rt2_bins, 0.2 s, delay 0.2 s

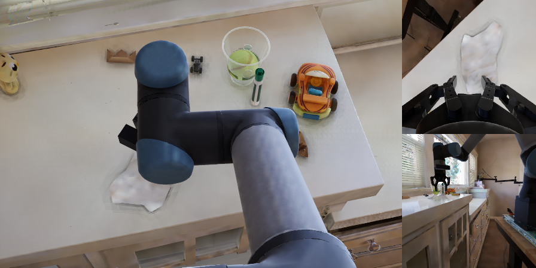R 569 -157 66, -1 0 -100, 86 50 -1, 55. Camera 162 25 1004, 39 -24 -89, -52 -86 0

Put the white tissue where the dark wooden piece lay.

0 128 128 132 128 129 128 0
